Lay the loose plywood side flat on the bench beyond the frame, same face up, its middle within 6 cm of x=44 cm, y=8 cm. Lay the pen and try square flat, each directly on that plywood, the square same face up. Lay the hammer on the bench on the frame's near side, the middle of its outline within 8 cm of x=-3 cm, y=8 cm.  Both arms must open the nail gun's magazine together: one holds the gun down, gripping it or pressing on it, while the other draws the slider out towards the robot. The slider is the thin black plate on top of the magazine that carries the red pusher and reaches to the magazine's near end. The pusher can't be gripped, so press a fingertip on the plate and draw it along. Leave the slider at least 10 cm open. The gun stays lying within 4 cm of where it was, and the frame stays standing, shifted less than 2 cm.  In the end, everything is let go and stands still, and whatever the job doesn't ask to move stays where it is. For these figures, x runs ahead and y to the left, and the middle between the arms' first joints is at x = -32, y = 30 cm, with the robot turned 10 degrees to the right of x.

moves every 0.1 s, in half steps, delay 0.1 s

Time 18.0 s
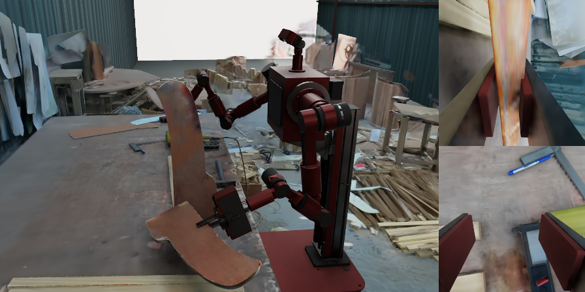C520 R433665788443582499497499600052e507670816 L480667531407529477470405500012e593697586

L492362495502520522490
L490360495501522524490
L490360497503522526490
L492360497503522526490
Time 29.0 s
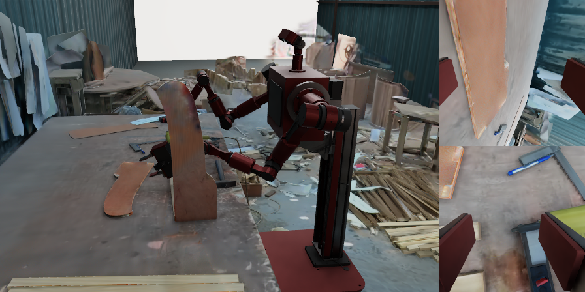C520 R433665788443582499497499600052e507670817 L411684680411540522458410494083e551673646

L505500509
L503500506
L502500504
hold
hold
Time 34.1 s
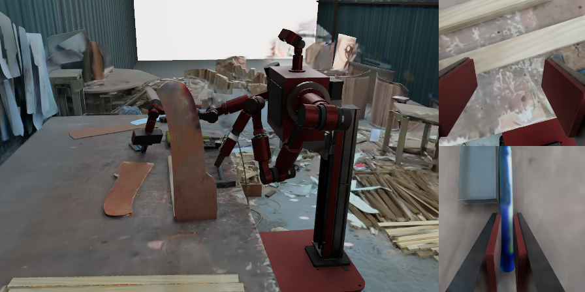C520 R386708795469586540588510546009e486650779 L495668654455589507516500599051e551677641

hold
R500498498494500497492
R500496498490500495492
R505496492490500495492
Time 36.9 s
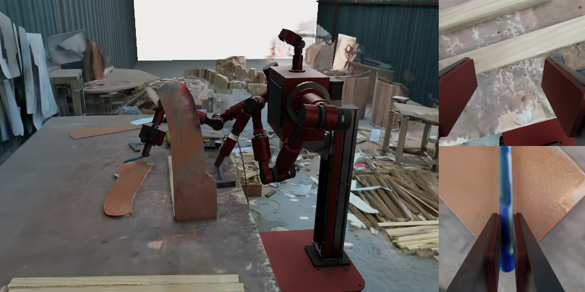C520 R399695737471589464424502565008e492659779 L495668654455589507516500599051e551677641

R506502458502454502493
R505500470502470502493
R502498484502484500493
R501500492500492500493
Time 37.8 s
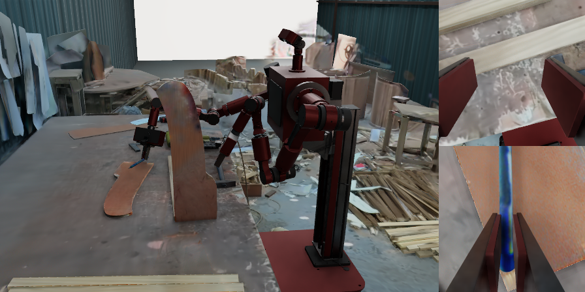C520 R400695731480589459410500544008e488652778 L495668654455589507516500599051e551677641

R500536500
R500552500
R502542500
R502528500
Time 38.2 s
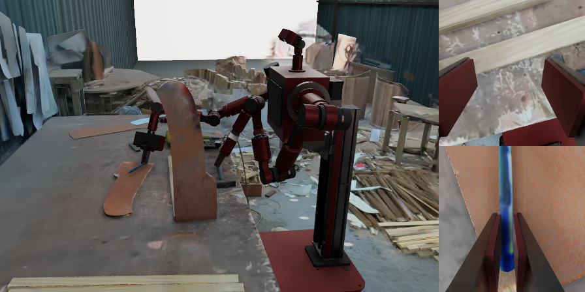C520 R400703731480589459410500544008e489654778 L495668654455589507516500599051e551677641

R500516500
R500508500
R500502500500500500521
R500500500500500500521
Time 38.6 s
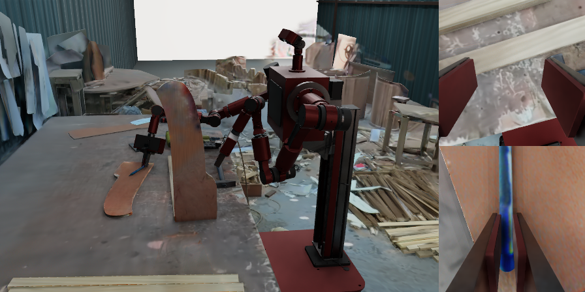C520 R400705731479589459410500544023e490655778 L495668654455589507516500599051e551677641

R500502500500500500505
hold
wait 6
R502488504
R503478508
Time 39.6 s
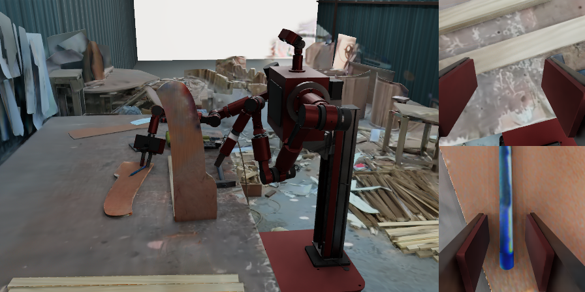C520 R400704731480589459410500544029e490655778 L495668654455589507516500599051e551677641

R508456515
R510436521
R501436544498522504500
R495440564497542508500
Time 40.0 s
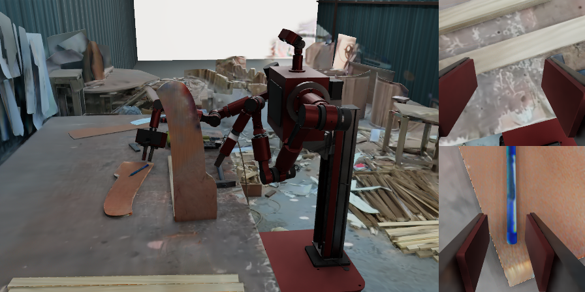C520 R401691736475588459413499550029e491657780 L495668654455589507516500599051e551677641

R486470571497554510507
R480502570495562512507
R478510572495566513506e549554491
R480508572495566512500e544544485
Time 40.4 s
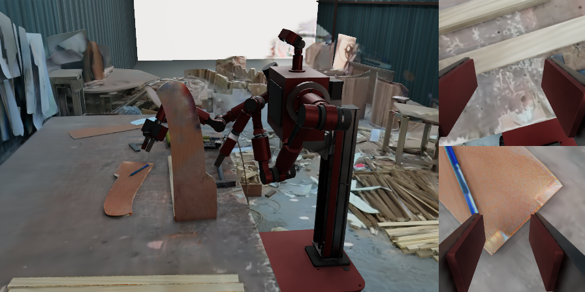C520 R397689752452584473446496584039e498666782 L495668654455589507516500599051e551677641

R481506568495564512505
R480506570497566512500
R480508570497566512505
R480506570495564513500
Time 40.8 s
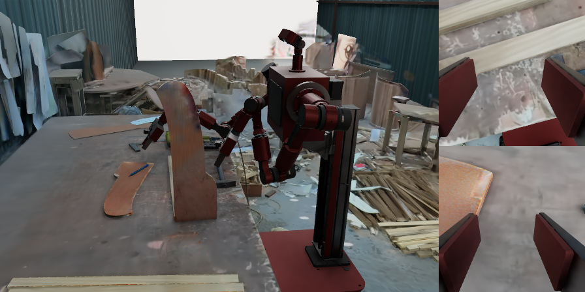C520 R392690768438578499495497600047e505672778 L495668654455589507516500599051e551677641

R480506572495566513505
R481506568497566512505
R483504569497564512506
R481502568495564512505
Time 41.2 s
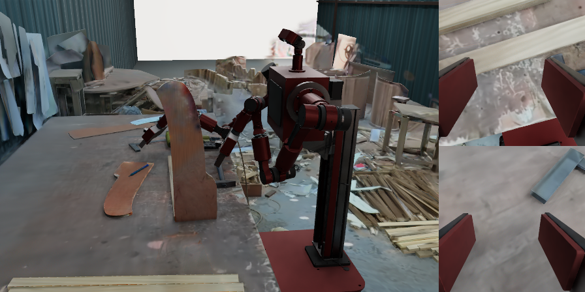C520 R389692784438572530546503589056e505671773 L495668654455589507516500599051e551677641

R483502561497556510500
R484500553497548508500
R490500535497534506500
R494498519500518504500
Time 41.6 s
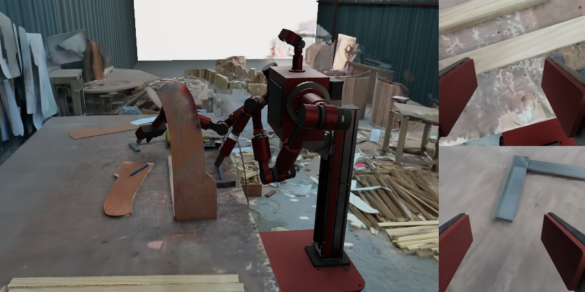C520 R385693795448570549575509566056e499665770 L495668654455589507516500599051e551677641

R497500510500508502500
hold
hold
hold
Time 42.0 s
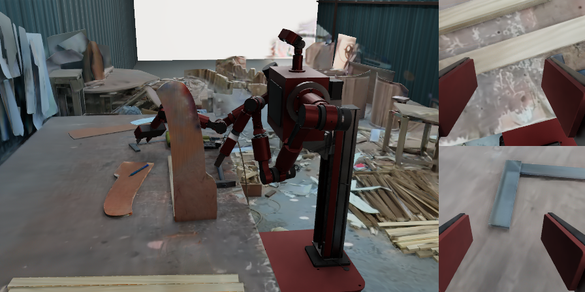C520 R385693796449570551577510563056e497663771 L495668654455589507516500599051e551677641

R494506503
R487512509
R476526520500496500505
R465538530500494500505
R460542538
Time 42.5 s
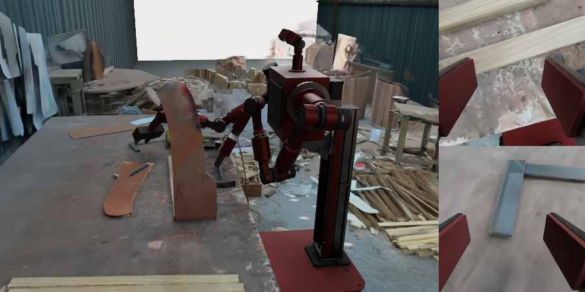C520 R380699800448569550575509566061e495661774 L495668654455589507516500599051e551677641

R456542539500496500500
R465534530
R475528524
R489516513
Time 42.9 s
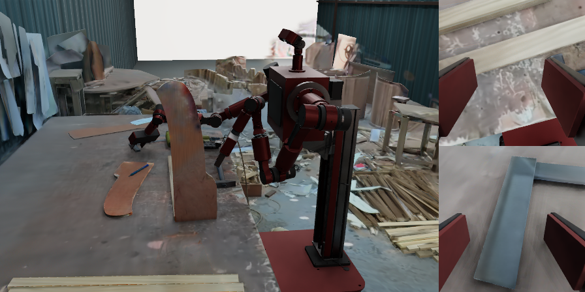C520 R373707807447570548574510566061e491656779 L495668654455589507516500599051e551677641

R497510506
R500500500500500500500
R500500500
R496510504
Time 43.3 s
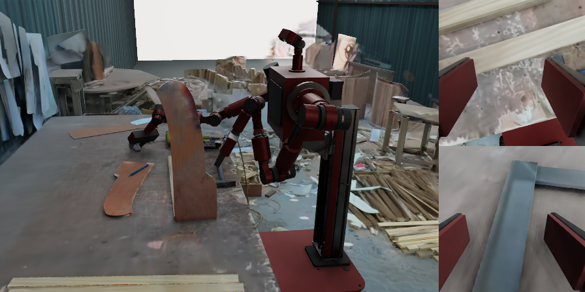C520 R373707807448570549574509566061e490655780 L495668654455589507516500599051e551677641

hold
R500500500502498500460
R500500500502498500460
R502500500500500500463
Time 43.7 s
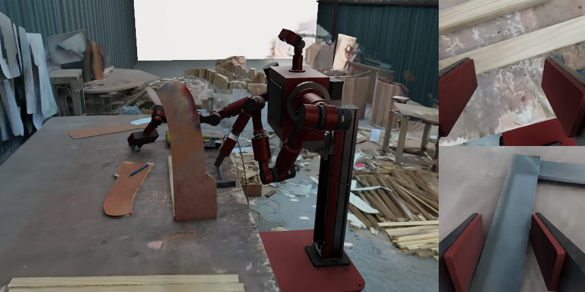C520 R372707807447569549574510567035e490655779 L495668654455589507516500599051e551677641

R500500500500500500466
R500500500500500500466
R500498502500500500466
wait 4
R500498500500496500490
R500498500502494500490
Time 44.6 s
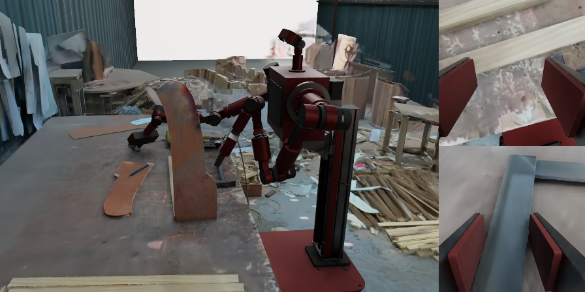C520 R372707807447570548573509568035e490656780 L495668654455589507516500599051e551677641

R500496500502488498490
R498490498502478496490
R502464500505476494490
R504442500509476495490
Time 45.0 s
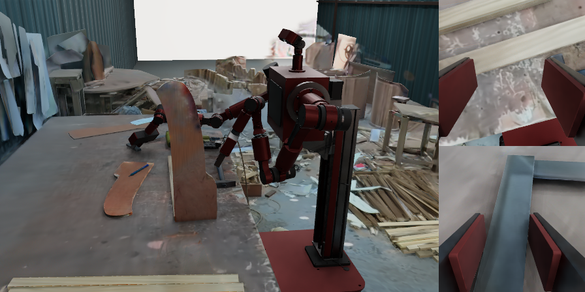C520 R373705806443570542563504578034e493659781 L495668654455589507516500599051e551677641

R509418493509480495490
R514396485507482495490
R519400456502480498490
R522412428498476502490
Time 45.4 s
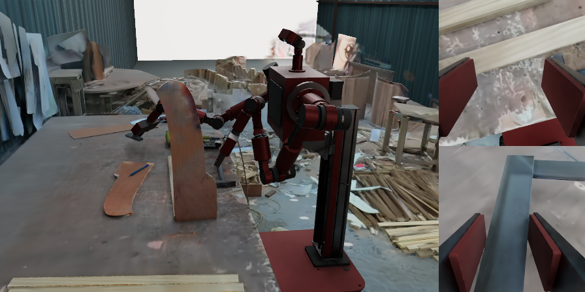C520 R376685803440571537551498586034e494661779 L495668654455589507516500599051e551677641

R521450400496476502490
R519486381496476502490
R518498373498474502490
R518500373496474502490
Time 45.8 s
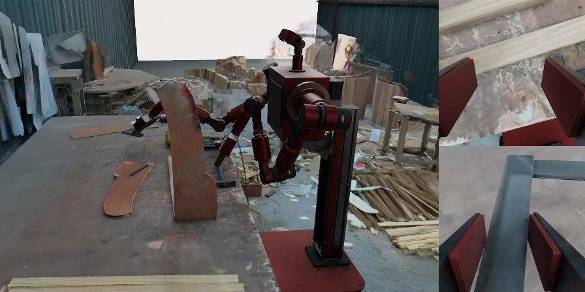C520 R380679779434571523534501594034e497662771 L495668654455589507516500599051e551677641

R517500375496474500490
R517498375496476502490e522504446
R520498373496476502490e522504444
R520498373496474502490
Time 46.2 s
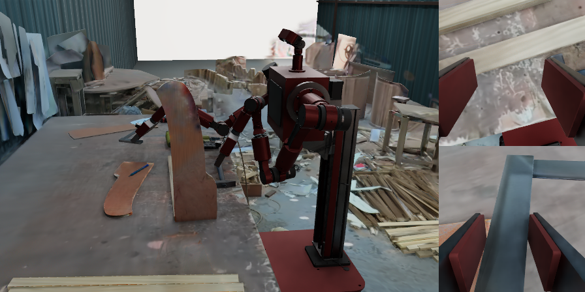C520 R383679751430571508517505599034e502664761 L495668654455589507516500599051e551677641

R517496375496474502490
R517498375496474502490
R519500375496476502490
R519502375496476500490
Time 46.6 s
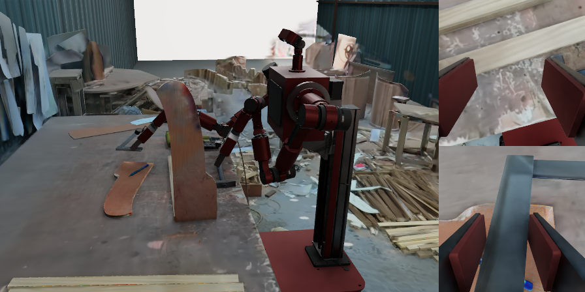C520 R387680724430571493498508600034e505663752 L495668654455589507516500599051e551677641

R519512375498480500490
R519522379498484502490
R519538383498490502490
R518548389
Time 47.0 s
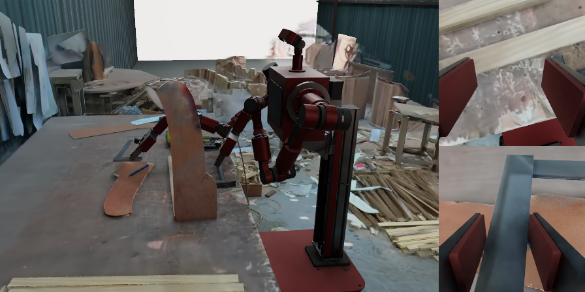C520 R391685698431571483487511599034e507660743 L495668654455589507516500599051e551677641

R516548403
R513542419
R508526447
R505514468
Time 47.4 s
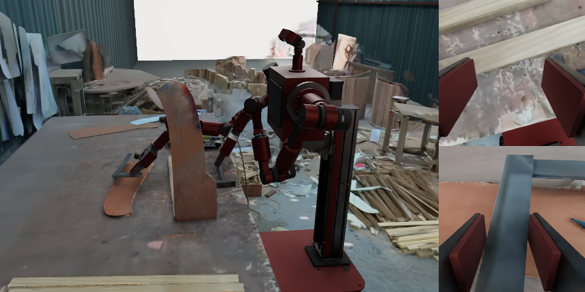C520 R394695680432571483487511599034e509657737 L495668654455589507516500599051e551677641

R501504486
R500498496
hold
hold
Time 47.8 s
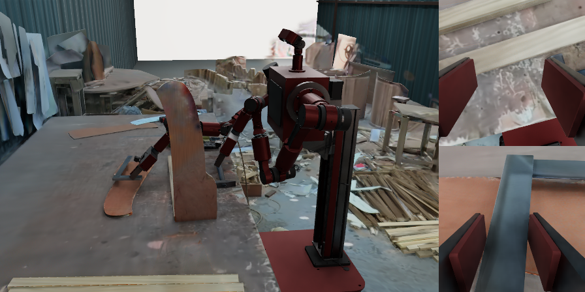C520 R394696679431571483487510599034e509656736 L495668654455589507516500599051e551677641

hold
R498510498
R496524498
R496536500
R498544500
R498528500
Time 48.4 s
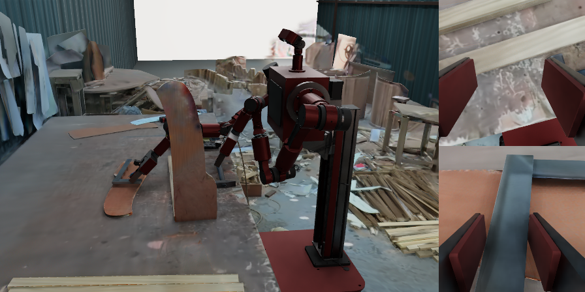C520 R394702678431570483486511598034e509656736 L495668654455589507516500599051e551677641

R500512500
R500504500500498500519
R500500500500498500519
R500500500500500500511
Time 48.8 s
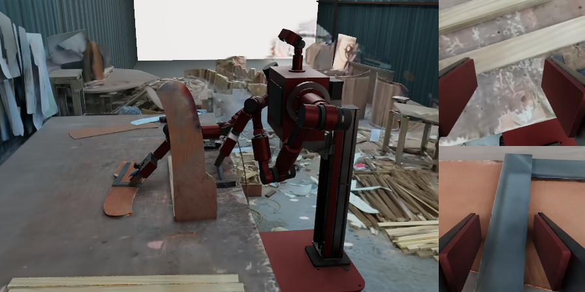C520 R393704679431570483485510598054e509657737 L495668654455589507516500599051e551677641

hold
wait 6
R506490501
R510480503
R522458504
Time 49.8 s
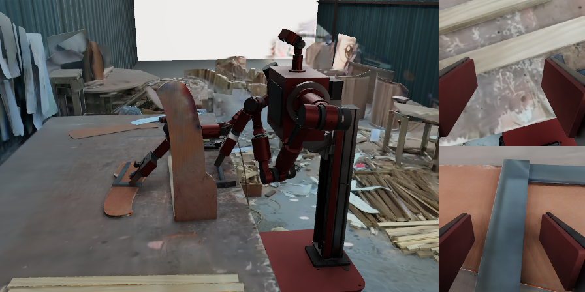C520 R393700680430569483486509599053e510658736 L495668654455589507516500599051e551677641

R531438507
R540424518
R549418531
R553446566500500498500
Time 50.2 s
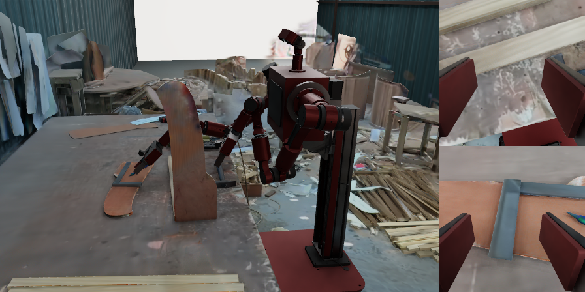C520 R402684684430570483485509599053e515663737 L495668654455589507516500599051e551677641

R552474598502500496500
R550496616503500494504
R548502620503500494500
R546504620503500494500
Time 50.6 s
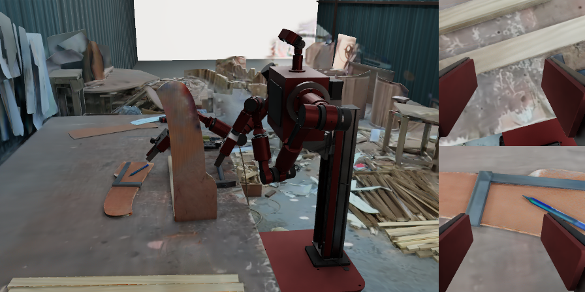C520 R413681706433572484484508598057e522672743 L495668654455589507516500599051e551677641

R546504620503500494500
R545502622502500496505
R546502620502500496505
R548504620503502494500e513528552
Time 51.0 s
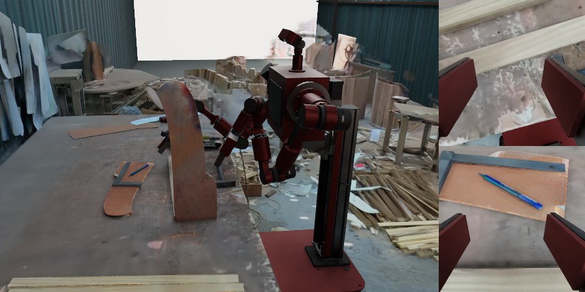C520 R423681732436575485484506599062e525680755 L495668654455589507516500599051e551677641

R548504620503500494500
R546502620502500496505
R545502622504500496505
R545502622505500494500
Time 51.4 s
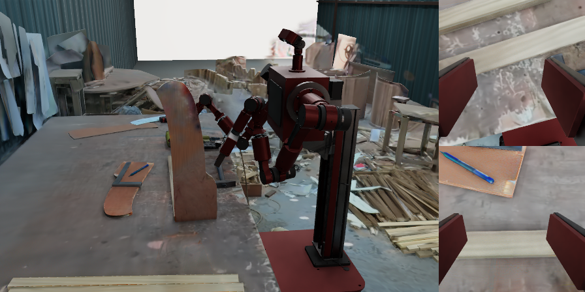C520 R434681758439578486484504599066e527685768 L495668654455589507516500599051e551677641

R545502622503502494500
R545502622502500496500
R546502620504500496500
R546500620505500494507
